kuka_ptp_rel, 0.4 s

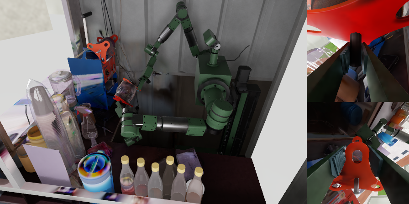R joints -113 -104 -87 121 -83 -52 -83, 452 -57 189, 32 73 -60, -39 68 62, 42. L joints -11 75 66 -101 61 78 -115, 564 54 128, 62 -76 20, -36 -50 -78, 17. Camera 185 1125 905, 11 -82 -56, -99 -14 0

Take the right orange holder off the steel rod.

R: PTP_REL {A1 3.93, A2 5.01, A3 -1.94, A4 2.95, A5 -6.34, A6 0.30, A7 1.25}
R: GRIP(0.0)
L: PTP_REL {A1 0.00, A2 0.00, A3 -0.01, A4 0.00, A5 0.04, A6 -0.02, A7 0.17}
L: GRIP(0.0)
